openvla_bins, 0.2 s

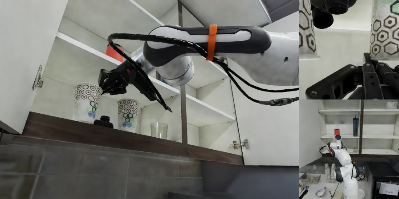R -180 -20 581, -82 53 20, -46 -42 -78, 4. Camera 542, 4 -92 40

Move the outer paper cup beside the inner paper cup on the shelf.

127 128 128 129 127 128 0
